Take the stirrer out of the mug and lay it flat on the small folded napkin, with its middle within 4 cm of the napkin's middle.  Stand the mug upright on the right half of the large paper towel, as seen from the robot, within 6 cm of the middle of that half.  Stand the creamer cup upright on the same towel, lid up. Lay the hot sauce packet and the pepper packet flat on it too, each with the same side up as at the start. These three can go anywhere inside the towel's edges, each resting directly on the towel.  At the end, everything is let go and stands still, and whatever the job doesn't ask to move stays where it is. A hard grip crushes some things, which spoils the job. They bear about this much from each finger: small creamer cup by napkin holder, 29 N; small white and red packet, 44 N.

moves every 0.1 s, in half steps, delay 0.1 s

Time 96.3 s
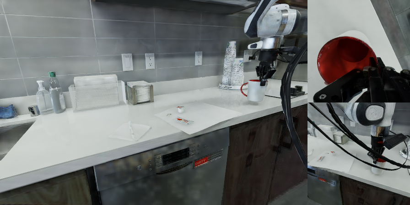C516 R638541441501600506489506401006e601440328

R396488455
R399488452
R425490457
R426490458
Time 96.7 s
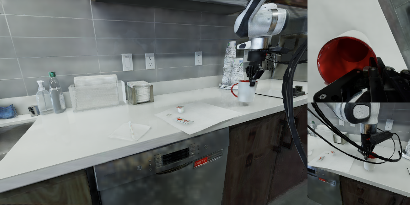C516 R623540437501600506490506401006e596436323

R426490458
R415492459
R430492463
R425492463
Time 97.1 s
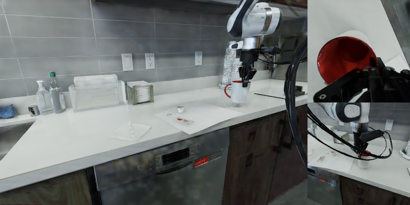C516 R611540434501600506490506401006e594433319

R423492461
R416492460
R432492464
R429490464
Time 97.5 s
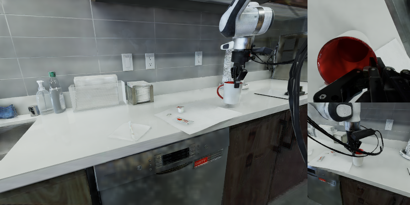C516 R599540431501600506490506401006e591432316

R427490463
R418490461
R433492465
R429492464
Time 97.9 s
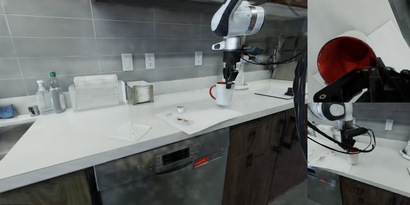C516 R588540428501600506490506401006e589430313

R429492464
R423492464
R436492468
R443500470
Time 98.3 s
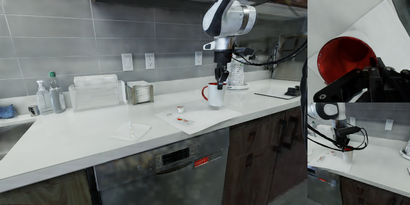C516 R576540425501600506490506401006e587429311

R454506472
R463510475
R469510478
R479506482
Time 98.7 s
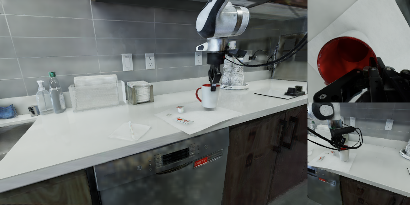C516 R568541423500600506490506401006e585429310

R487508485
R496512487
R500514489
R501518490
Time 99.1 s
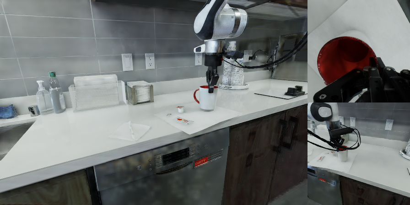C516 R566543421500600507490507401006e585429310

R500516492
R500516494
R499516496
R499514496
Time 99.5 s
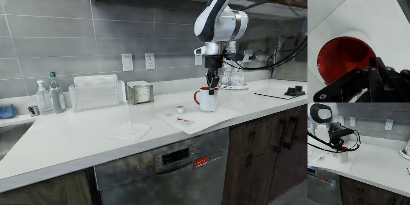C516 R566545421500600507490507401006e585429310

R497510497
R497506497
R500506497
R500506497500500500524
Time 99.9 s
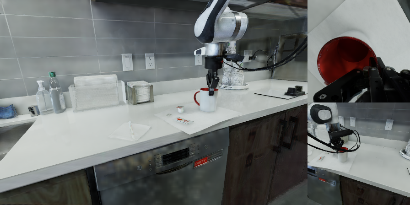C516 R566546421500600507489507401006e585429310

R500506497500500500524
R499506496500500500523
R500508494500500500514
R503508494500502500505
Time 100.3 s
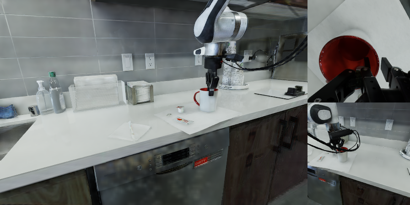C516 R565546421500600508490508401027e585429310

R506506494
R504504496
hold
hold
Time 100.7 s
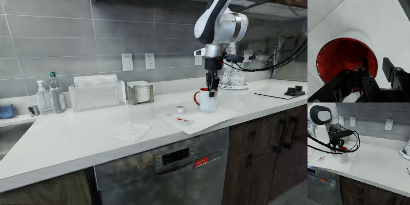C516 R566547420501600508489508401030e585429310

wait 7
R501482499
R501466499
R500432497
R500402494
R503376486
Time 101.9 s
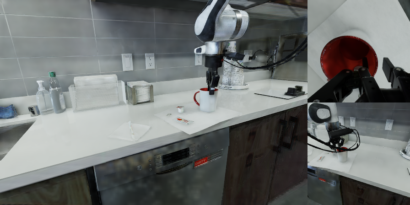C516 R565542421500600509489509401030e585428308

R505362477
R509364465
R509372456
R509400459
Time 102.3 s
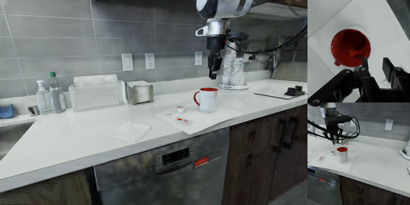C516 R566523418500600509489509401030e587425299

R509426465
R505458477
R504482487
R503498494494498497500
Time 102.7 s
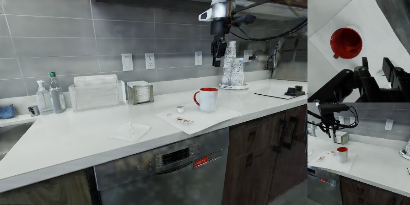C516 R567511413500600510489510401030e588424291

R503502497494498497500
hold
hold
hold
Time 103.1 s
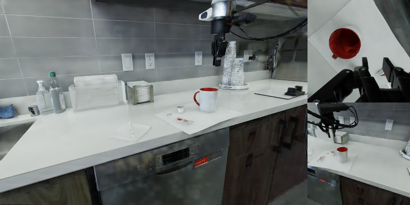C516 R567511412500600509489509401030e588424291

R501500504
R500500508
R499500507
R499500507
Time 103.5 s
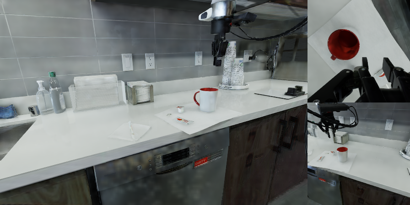C516 R567511412501600508489508401030e588424291

R499500504
hold
hold
hold
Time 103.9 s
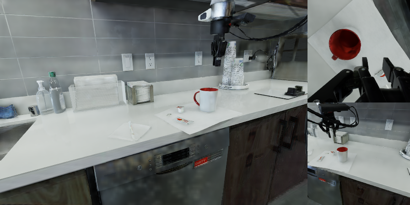C516 R567511413501600507489507401030e588424292

hold
hold
hold
hold
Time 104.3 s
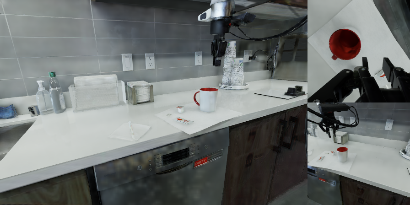C516 R567511413501600507490507401030e588424292

hold
hold
hold
hold
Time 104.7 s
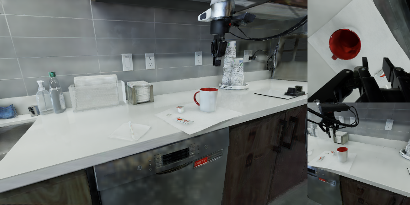C516 R567511413501600507490507401030e588424292

hold
hold
hold
hold
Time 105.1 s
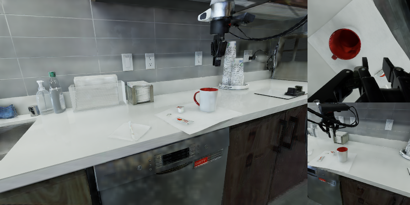C516 R567511413501600507490507401030e588424292

done
